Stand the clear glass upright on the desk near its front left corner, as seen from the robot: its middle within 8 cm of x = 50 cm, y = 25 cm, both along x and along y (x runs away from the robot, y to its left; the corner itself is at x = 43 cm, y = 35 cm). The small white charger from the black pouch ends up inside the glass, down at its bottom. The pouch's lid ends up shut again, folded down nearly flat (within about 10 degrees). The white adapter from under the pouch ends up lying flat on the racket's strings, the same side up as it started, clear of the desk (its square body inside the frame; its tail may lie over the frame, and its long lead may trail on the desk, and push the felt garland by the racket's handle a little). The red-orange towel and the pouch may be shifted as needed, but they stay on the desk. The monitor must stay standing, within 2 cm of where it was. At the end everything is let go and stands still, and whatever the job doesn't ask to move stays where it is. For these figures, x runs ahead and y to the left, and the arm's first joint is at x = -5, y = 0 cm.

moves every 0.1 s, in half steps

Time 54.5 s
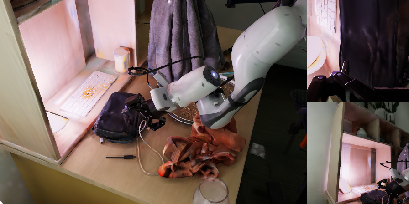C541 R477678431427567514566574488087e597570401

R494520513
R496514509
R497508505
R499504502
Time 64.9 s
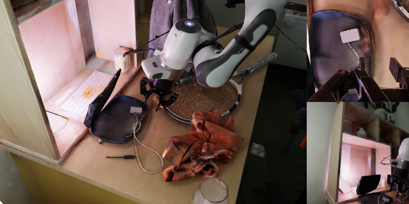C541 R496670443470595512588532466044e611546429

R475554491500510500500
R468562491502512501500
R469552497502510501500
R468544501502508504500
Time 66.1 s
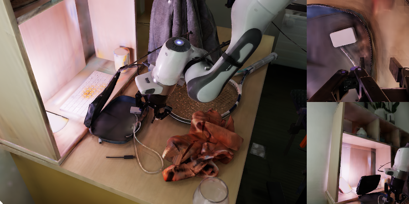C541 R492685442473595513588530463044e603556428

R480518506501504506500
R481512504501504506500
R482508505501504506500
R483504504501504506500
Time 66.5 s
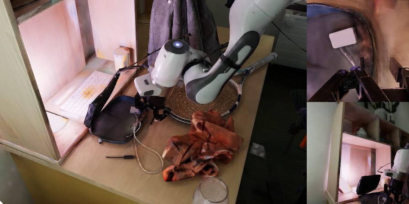C541 R491686442473595513588530463044e602558428

R486504503501504506500
R486504503501504506500
R489504502501504506500
R490504501
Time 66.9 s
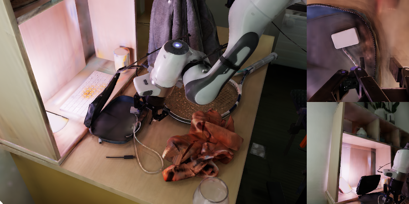C541 R490686443472595513587531462044e602558427

R494502501
hold
hold
hold
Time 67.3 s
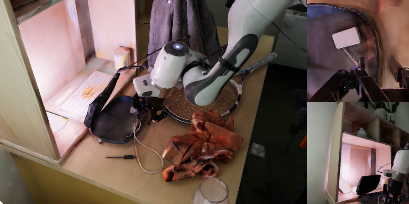C541 R489687443471595513586532461044e601559427

hold
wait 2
R503500499500500500460
R503500499500500500460
R503500499500500500460
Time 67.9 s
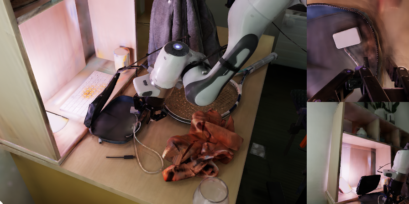C541 R489687443471595514586532461032e601559427

R503500499500500500469
R503500499500500500478
R503500499500500500484
R503500499500500500484
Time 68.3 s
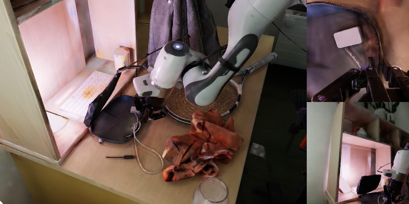C541 R489687443470594514586533461017e601559427

R503500499500500500484
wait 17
R514490500502498504490
R525480497505498508490
R547480497503492507490
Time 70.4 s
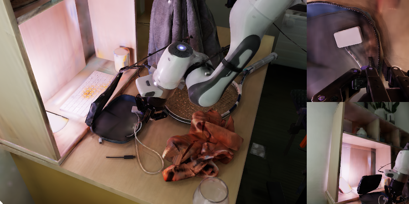C541 R491686443468594515586535463017e602558426

R558480495502488504490
R552480498501488503490
R546482499500488500490
R539484499499486502490
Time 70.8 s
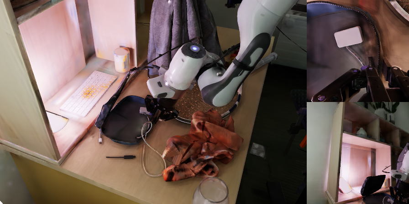C541 R499686442467593514587536466017e605553426

R531484501499486502490
R525484502499486502490
R518484502499488502490
R512490500498490496490
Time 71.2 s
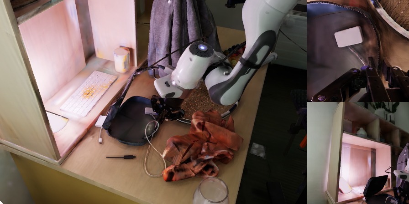C541 R504687442467594512588535470017e607550427

R508494498497492491490
R506498499495492485490
R507502500496494481490
R502502501495496485490
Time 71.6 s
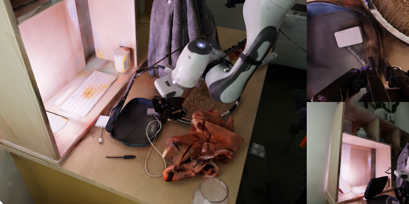C541 R506687441471595511590531471017e608549429

R496502500495496490490
R493502500497496493490
R493502500497496493490
R492502502497496493490
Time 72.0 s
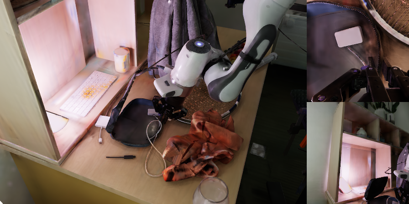C541 R507687441473596510591529471017e608549430

R492502502497496493490
R490502501
R490502501
R487502501
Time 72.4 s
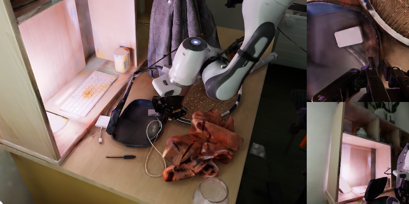C541 R507687441476597508593525472017e608549431

R487500501
R490502501
R491502499
R496502500
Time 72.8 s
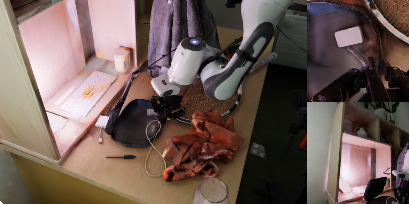C541 R506687441476597508593526472017e608550432

R496502500
hold
hold
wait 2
R500500500502500501522
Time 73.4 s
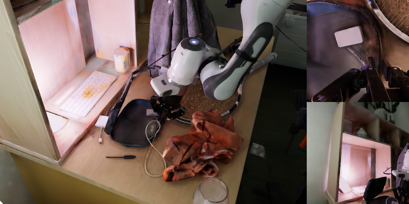C541 R506687442476597508593526472016e608550432

R500500500502500501522
R500500500502500501522
R503500499502500501514
R502498501501502503505
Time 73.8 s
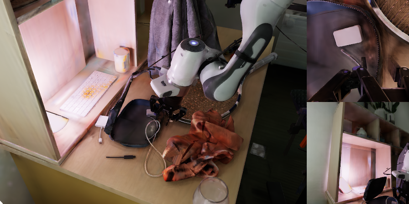C541 R506687441476597508593526472038e607551432

R501494503
R502494504
R503496502
R504496500
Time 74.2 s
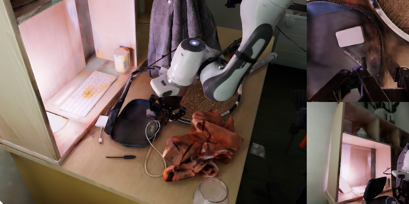C541 R505687442475596509592527472038e607551431

R506498499
R506498499
R506498499
R506498499
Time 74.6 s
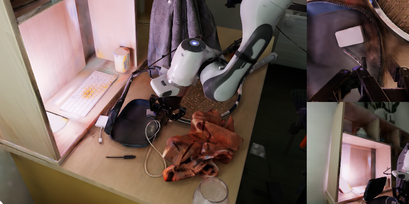C541 R505687441475596509592527471038e607551431

R506496499
R504496500
R504496500
R503494502
R502496501
R502496501
